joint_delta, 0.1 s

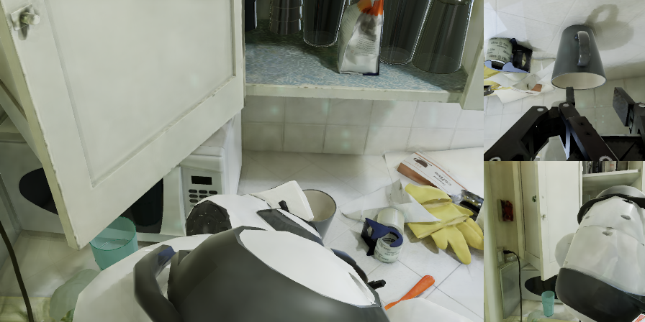R joints -82 -51 94 -164 5 179 78, 442 -138 159, 34 -70 -63, 90 43 0, 44. Camera -36 308 802, 64 -46 -61, -58 -81 0

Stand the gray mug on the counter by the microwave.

done
